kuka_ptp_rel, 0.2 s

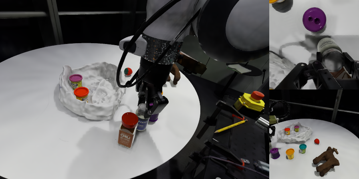R joints 31 12 -4 -145 0 158 -34, 404 212 90, -1 0 -100, -87 49 0, 40. Camera 278 477 366, 45 -68 -58, -77 -63 14

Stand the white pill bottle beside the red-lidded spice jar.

PTP_REL {A1 -0.05, A2 0.00, A3 0.08, A4 0.00, A5 -0.05, A6 0.00, A7 0.06}
GRIP(0.0)
